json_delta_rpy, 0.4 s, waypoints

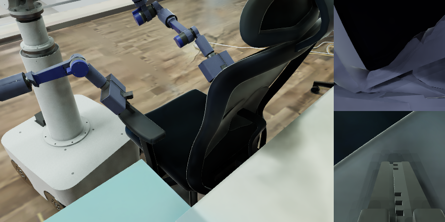R 314 53 684, 42 40 -81, 69 -73 0, 0. L 586 371 736, 80 -18 -57, -22 -98 -1, 43. Camera 906 -510 1353, -46 62 -64, 80 60 0

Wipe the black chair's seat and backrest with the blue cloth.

{"right": {"position": {"x": -0.7, "y": -1.3, "z": -2.1}, "rotation": {"roll": -0.7, "pitch": 0.5, "yaw": -0.3}}, "left": {"position": {"x": 28.3, "y": -5.4, "z": 1.4}, "rotation": {"roll": 0.1, "pitch": 0.0, "yaw": 0.1}, "grip": 0.36}}
